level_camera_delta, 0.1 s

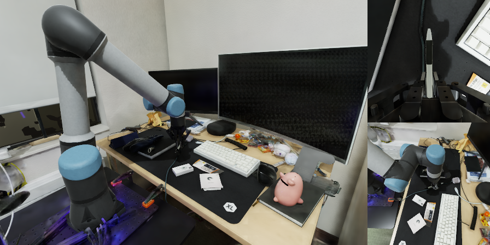R -47 423 849, 0 100 0, 96 0 -28, 10. Camera 506, -2 34 94, 100 6 0

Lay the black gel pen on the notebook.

R487469523500516500490
